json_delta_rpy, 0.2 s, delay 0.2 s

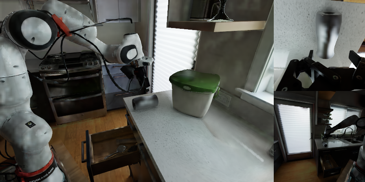R 631 7 144, 24 -8 -97, 36 93 1, 88. Camera 24 -575 550, 61 66 -45, 73 -68 -1

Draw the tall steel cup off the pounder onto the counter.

{"arm": {"position": {"x": 0.5, "y": 0.3, "z": 0.2}}}
